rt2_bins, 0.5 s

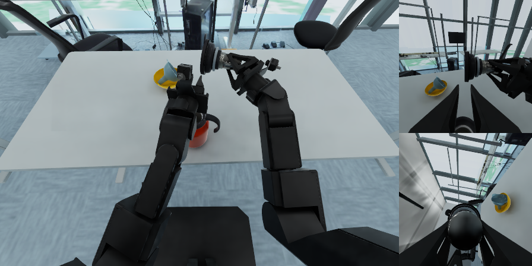R 644 -79 285, 78 61 13, 21 -6 -98, 41. L 567 26 284, 97 -24 0, -24 -97 1, 22. Base. Camera 221 24 576, 50 -2 -86, -1 -100 1

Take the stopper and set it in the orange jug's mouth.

0 128 128 128 128 128 128 255 153 118 131 131 126 122 197 128 128 128
